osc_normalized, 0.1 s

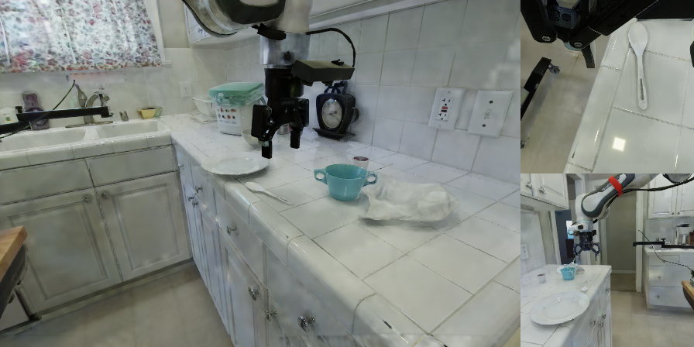R 678 -79 126, -2 3 -100, 96 29 0, 88. Camera 398 -503 286, 44 82 -37, 87 -49 -3

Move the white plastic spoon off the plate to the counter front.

[0.000, 0.000, 0.000, 0.000, 0.000, 0.000, -1.00]
